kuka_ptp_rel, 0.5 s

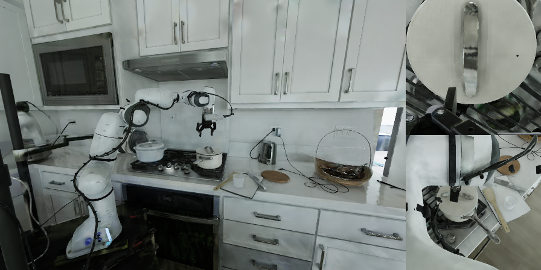R joints -8 19 10 -70 6 91 -80, 659 38 286, 5 16 -99, -99 16 -3, 87. Camera 55 -817 473, 55 82 -17, 83 -56 0

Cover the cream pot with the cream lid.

PTP_REL {A1 -0.03, A2 -1.38, A3 -0.13, A4 -0.43, A5 0.44, A6 -1.00, A7 0.30}
